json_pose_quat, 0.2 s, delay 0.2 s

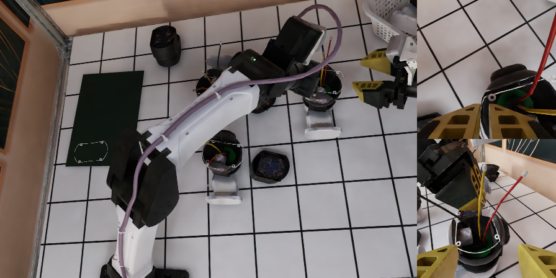R 418 -145 152, 33 92 -20, 94 -35 -3, 48. L 442 -33 130, 53 -28 -80, -44 -90 2, 4. Camera -10 -20 877, 36 22 -91, 8 -98 -20
{"right": {"position": [0.418, -0.145, 0.152], "rotation": [0.370, -0.640, -0.436, -0.513], "gripper": 0.048}, "left": {"position": [0.442, -0.033, 0.130], "rotation": [0.081, 0.926, -0.212, 0.303], "gripper": 0.004}}

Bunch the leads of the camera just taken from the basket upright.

{"left": {"position": [0.442, -0.032, 0.114], "rotation": [0.071, 0.930, -0.211, 0.291], "gripper": 0.000}}
